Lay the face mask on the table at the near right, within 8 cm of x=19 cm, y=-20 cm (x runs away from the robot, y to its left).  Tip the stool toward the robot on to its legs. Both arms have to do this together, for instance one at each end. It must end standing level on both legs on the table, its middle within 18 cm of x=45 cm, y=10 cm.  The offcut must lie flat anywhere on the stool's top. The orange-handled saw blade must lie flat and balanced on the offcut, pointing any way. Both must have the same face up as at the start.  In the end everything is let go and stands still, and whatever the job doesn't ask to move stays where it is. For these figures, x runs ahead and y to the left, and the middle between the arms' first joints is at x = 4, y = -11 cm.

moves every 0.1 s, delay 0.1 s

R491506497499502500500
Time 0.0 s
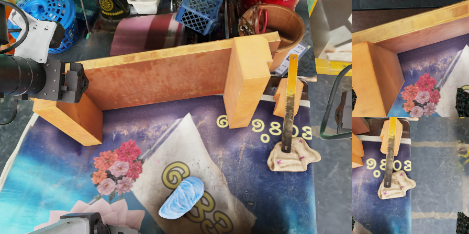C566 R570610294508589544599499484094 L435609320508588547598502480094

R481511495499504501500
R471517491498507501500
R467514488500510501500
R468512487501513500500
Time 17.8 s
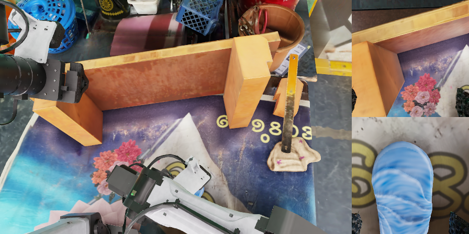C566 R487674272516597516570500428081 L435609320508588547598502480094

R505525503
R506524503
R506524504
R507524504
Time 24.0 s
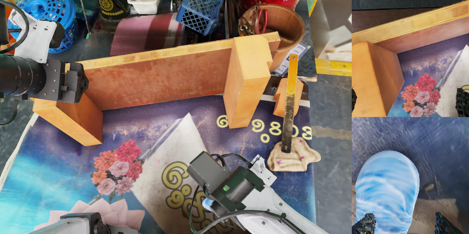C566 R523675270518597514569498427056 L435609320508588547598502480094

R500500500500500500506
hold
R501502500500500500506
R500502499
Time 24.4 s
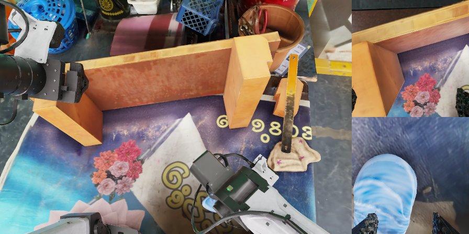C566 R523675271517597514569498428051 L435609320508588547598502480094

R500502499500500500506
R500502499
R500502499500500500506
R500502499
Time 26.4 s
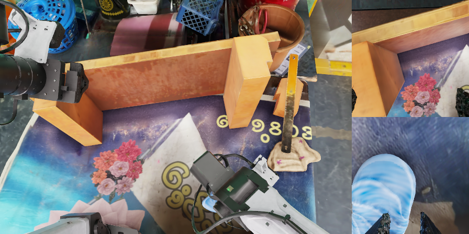C566 R524675270518597514569498428030 L435609320508588547598502480094

R500500500500500500506
hold
R500500500500500500506
hold
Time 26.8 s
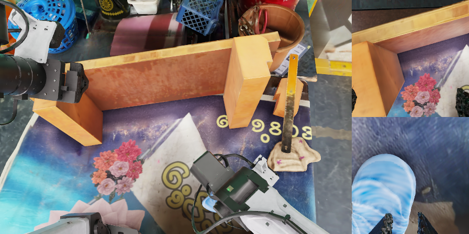C566 R524675270518597514569498428025 L435609320508588547598502480094

R500500500500500500506
hold
R500500500500500500506
hold
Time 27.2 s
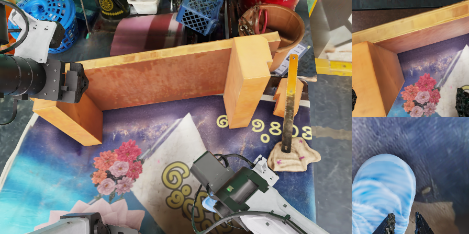C566 R524675270518597514569498428021 L435609320508588547598502480094

R500500500500500500506
hold
R500500500500500500506
hold
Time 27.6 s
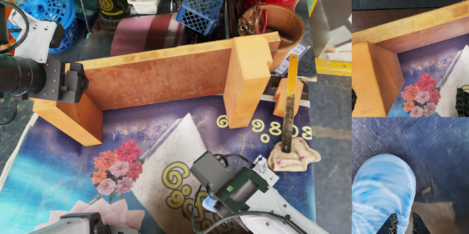C566 R524675270518597514569498428016 L435609320508588547598502480094

R500500500500500500506
hold
R500500500500500500506
hold
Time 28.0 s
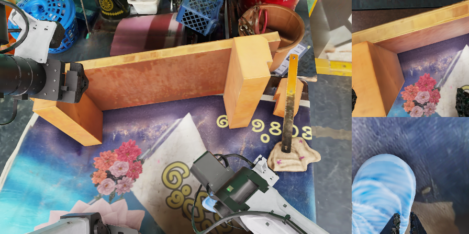C566 R524675270518597514569498428012 L435609320508588547598502480094

R500500500500500500506
hold
R500500500500500500506
hold
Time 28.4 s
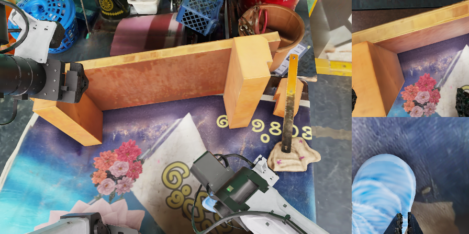C566 R524675270518597514569498428008 L435609320508588547598502480094

R500500500500500500506
hold
R500500500500500500506
hold
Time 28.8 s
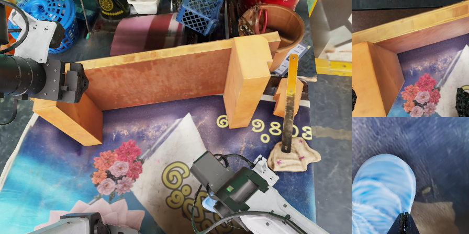C566 R524675270518597514569498428003 L435609320508588547598502480094

R500500500500500500506
hold
R500500500500500500506
hold
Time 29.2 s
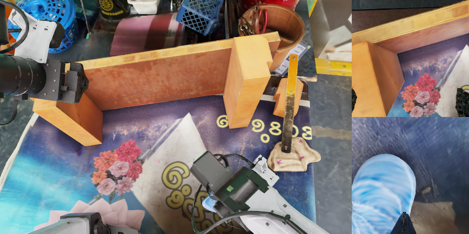C566 R524675270518597514569498428000 L435609320508588547598502480094

R497499501500503500540
R493499503500506500540
R490498504501510500540
R487496506501511501540
R485493507502511501540
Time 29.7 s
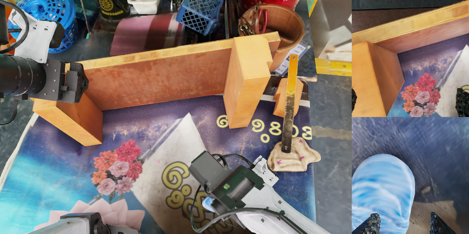C566 R523676270519597512565497424057 L435609320508588547598502480094

R489493505502509501527
R490495503501509500512
R491495502500509500500
R490495503500509499500
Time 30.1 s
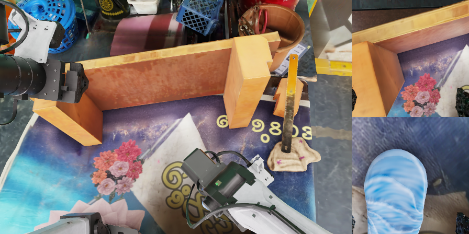C566 R520675272518597513559500419093 L435609320508588547598502480094

R491494502500508499500
R495495500499506499500
R498496498499505499500
R500496498498503498500
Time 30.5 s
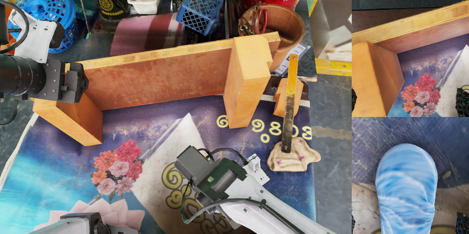C566 R517675274518597513554501416093 L435609320508588547598502480094

R500496498498502498500
R500496498498502498500
R500497498498502498500
R500498498
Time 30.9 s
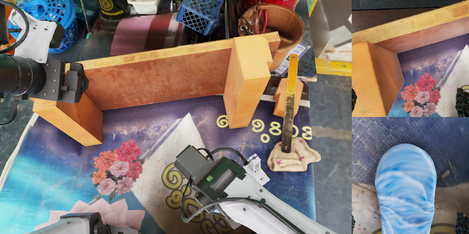C566 R517674274519597513553501415093 L435609320508588547598502480094

R501499497
R501499498
hold
hold
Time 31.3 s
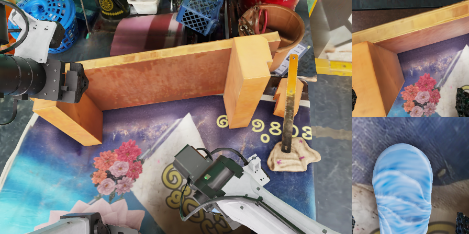C566 R517674273521597511552499415093 L435609320508588547598502480094

hold
hold
R500506501500500501494
R501512502500500501494
R502518502500500501490
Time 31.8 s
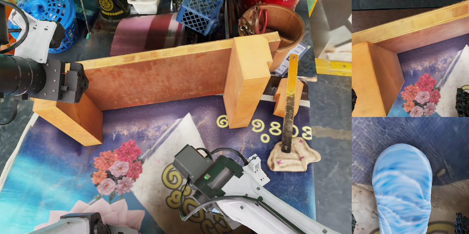C566 R517674273521597511552499415090 L435609320508588547598502480094

R503522503500501501494
R504520501
R504518502
R503516502
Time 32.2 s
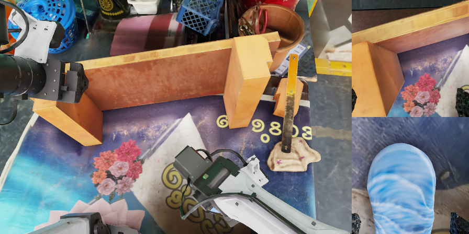C566 R518677273521597511551498414083 L435609320508588547598502480094

R504517502
R504517502
R505517502
R504516501
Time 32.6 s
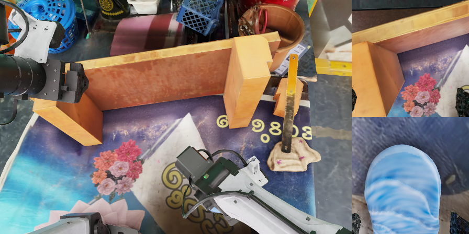C566 R518680274521597511550499414083 L435609320508588547598502480094

R504513500
R503510500
R503508500500498501494
R504508499500498500494
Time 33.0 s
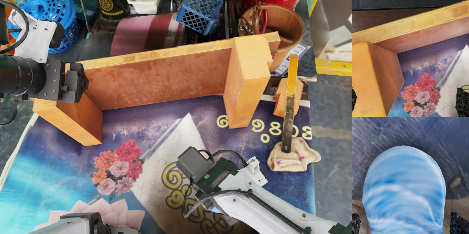C566 R518682274520597511550499414082 L435609320508588547598502480094

R504508499500498500489
R505508498499499500489
R504506499499499500489
R502503500500499500489
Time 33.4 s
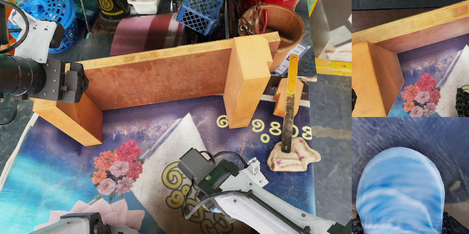C566 R519683274521597511551499414067 L435609320508588547598502480094

R500502500500499501489
R500502499500500500489
R500502499500500500489
R500502499500500500494
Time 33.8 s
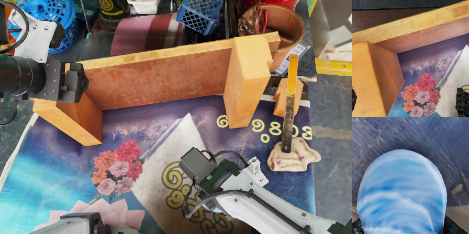C566 R519683274520597512551499414062 L435609320508588547598502480094

R500501499500500500494
R500501499500500500494
R500502499500500500504
R500501499
R500501499
R500501499
R500501499
R500501499
R500502498
R501499498
R502496498
R505493497
R508490495499499500500
R513489493499497500500
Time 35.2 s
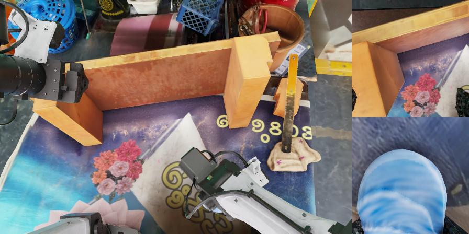C566 R519683274520597512552500414062 L435609320508588547598502480094

R516489492500496500500
R518490490499495500500
R517492490499494499500
R513493492499495499500
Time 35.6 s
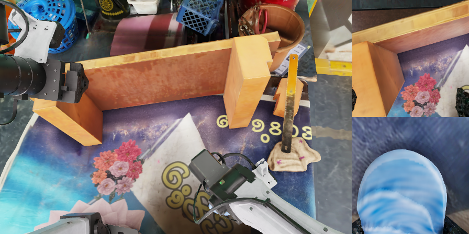C566 R524682273519597513554500416062 L435609320508588547598502480094

R510496493499496499500
R508497495499497499500
R508498496
R505499498
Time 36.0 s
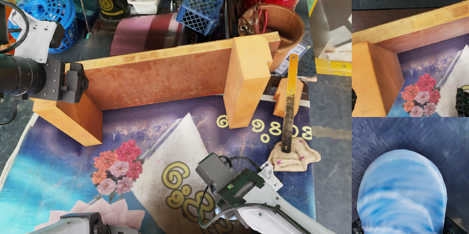C566 R527683270520597512558498418062 L435609320508588547598502480094

R504501499
R503501499
R503501499
R502501499
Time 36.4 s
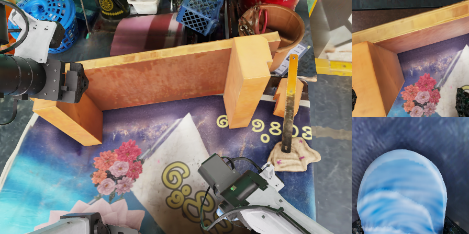C566 R527683270519597513559499419062 L435609320508588547598502480094

R502501498500500500533
R502501498500500500533
R500500500500500500520
hold
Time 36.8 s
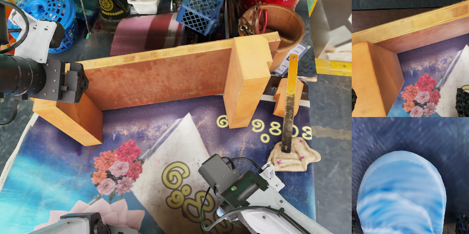C566 R528683270519597513559499419093 L435609320508588547598502480094

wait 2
R500492500
R500483500
R500470503500498500500
R500457505501496500500
R498448513503492500500
R500447515504488499500
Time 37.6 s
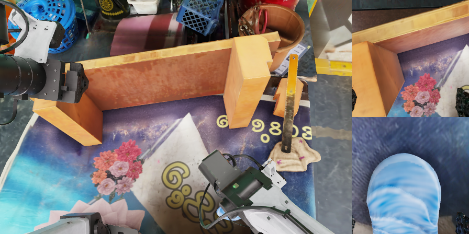C566 R527678272519597514561499421093 L435609320508588547598502480094

R504448515503486497500
R506449515503484496500
R506448517504484496500
R506447517505483496500
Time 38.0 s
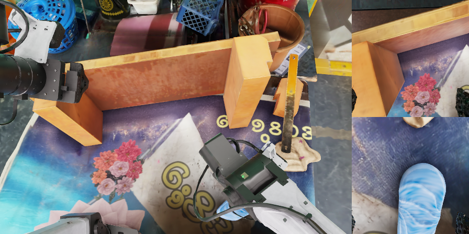C566 R526665277516597518570501429093 L435609320508588547598502480094

R506447518505483497500
R506447519505483497500
R506447520505483497500
R505448520505483497500
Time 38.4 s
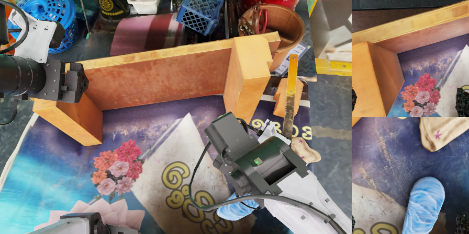C566 R527653284514596524580503441093 L435609320508588547598502480094

R504451521505483496500 L497501500500499500500
R504454521504483496500 L495501500500498500500
R503456522503483496500 L492502500500496500500
R503455523504483497500 L489502500500495499500
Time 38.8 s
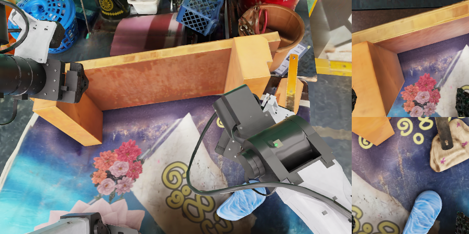C566 R528640291512594530589504454093 L435609320508588547598502480094

R502456525504483498500 L486503500500493499500
R500457525504483499500 L485504500499493499500
R499459526503482499500 L485506500499492499500
R497460527504482500500 L484506501499492499500
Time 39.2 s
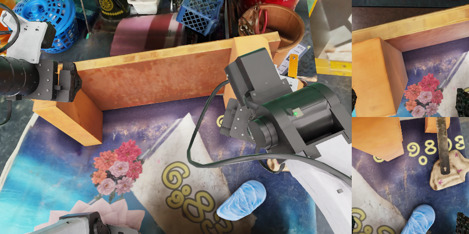C566 R530629300511593535594502467093 L431609320505588547599502486094

R497462529504482500500 L483507501499491498500
R497463530504482500500 L482506502500491498500
R496466533504482500500 L483507503500491498500
R496469533504482500500 L484508504501491498500
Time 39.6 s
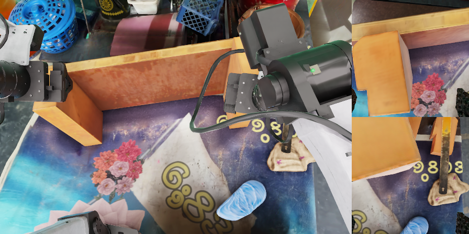C566 R530620310507592538598501482093 L426611319502589546600501494094

R496477521504486501500 L489505505501493499500
R495481520504487501500 L490505505501494499500
R495482519504488502500 L490503505502494499500
R494481524505489502500 L489504504502494499500
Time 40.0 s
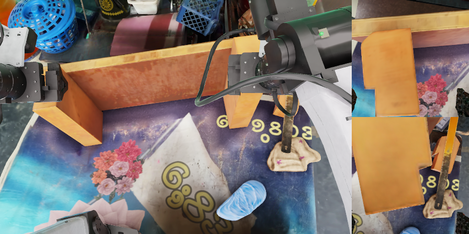C566 R531616319504592539600499494093 L422612319500589546600500499094

R495483519505492502500 L491504504501495499500
R495486514504492502500 L493503504501496499500
R495486512504493503500 L494502504502496499500
R495486513505494503500 L493503504502496499500
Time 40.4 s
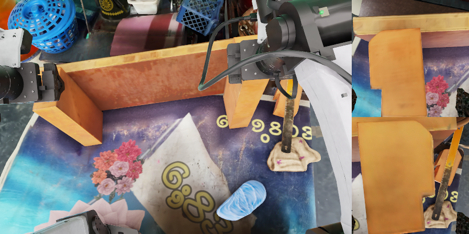C566 R531615324501592540600498502093 L420613319499589545600500503094

R495487513505495503500 L494503504501496499500
R494487512505495503500 L495502504501496499500
R494486514505495503500 L495502504502496500500
R495485514506496503500 L494502504501496500500
